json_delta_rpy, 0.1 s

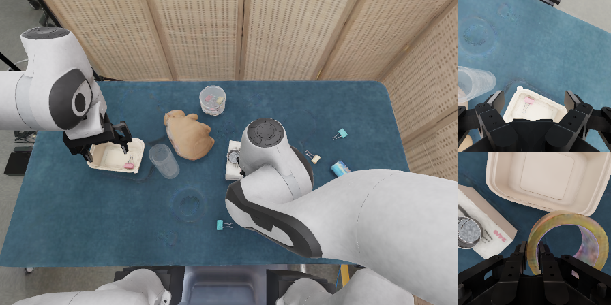R 349 -69 112, 0 -1 -100, -73 -68 1, 14. L 363 330 235, -29 5 -95, -38 91 17, 79. Camera 139 -8 856, 37 2 -93, 5 -100 0

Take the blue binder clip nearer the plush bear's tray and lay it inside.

{"right": {"position": {"x": 3.9, "y": -4.2, "z": 3.6}, "rotation": {"roll": 0.2, "pitch": 0.0, "yaw": -1.0}, "grip": 0.00}, "left": {"position": {"x": -5.8, "y": -11.3, "z": 0.2}, "rotation": {"roll": 0.5, "pitch": -0.6, "yaw": 2.2}, "grip": 0.95}}
